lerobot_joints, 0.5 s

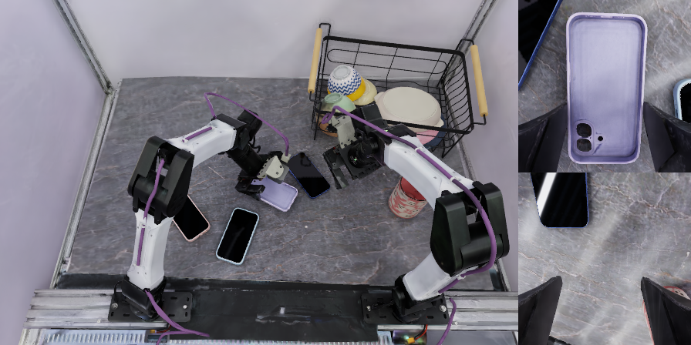R joints 16 92 66 -42 -6 -14, 319 -197 104, 33 21 -92, 53 -85 -1, 84. L joints -30 124 91 -53 39 88, 326 29 37, -27 -58 -77, -88 47 -3, 76. Camera -168 12 973, 50 3 -87, 1 -100 -3
{"right_j1.pos": 16.2, "right_j2.pos": 91.9, "right_j3.pos": 66.5, "right_j4.pos": -42.3, "right_j5.pos": -5.9, "right_j6.pos": -13.9, "right_grip.pos": 99, "left_j1.pos": -29.5, "left_j2.pos": 124.1, "left_j3.pos": 90.8, "left_j4.pos": -53.0, "left_j5.pos": 39.0, "left_j6.pos": 88.0, "left_grip.pos": 89}

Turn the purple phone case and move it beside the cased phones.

{"right_j1.pos": 16.2, "right_j2.pos": 91.9, "right_j3.pos": 66.5, "right_j4.pos": -42.3, "right_j5.pos": -5.9, "right_j6.pos": -13.9, "right_grip.pos": 100, "left_j1.pos": -29.8, "left_j2.pos": 126.1, "left_j3.pos": 90.3, "left_j4.pos": -54.4, "left_j5.pos": 40.7, "left_j6.pos": 89.5, "left_grip.pos": 86}
